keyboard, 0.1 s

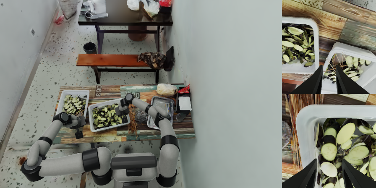R -133 1201 512, 0 100 0, -96 -1 -28, 38. L -413 1083 386, -5 98 18, -95 0 -31, 20. Camera 1310, 1 86 51, 100 -1 0

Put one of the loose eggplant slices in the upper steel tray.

R> d1 f8 s3
